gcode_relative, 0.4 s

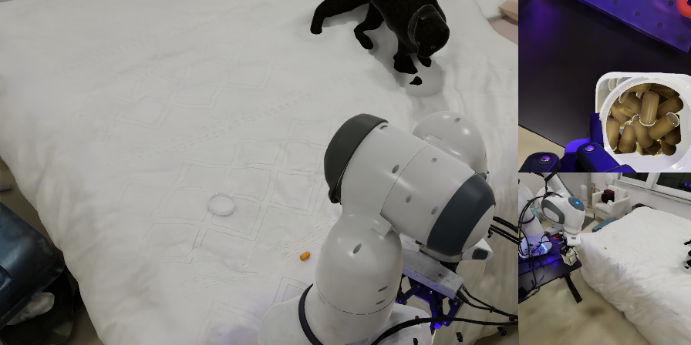R 126 -244 194, -17 29 -94, 88 48 -1, 62. Camera -607 420 1454, 67 -31 -68, -42 -91 0

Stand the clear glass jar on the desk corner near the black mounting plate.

G91 G1 X-2.5 Y-1.9 Z-3.0 A-0.5 B0.3 C0.6 S22.1
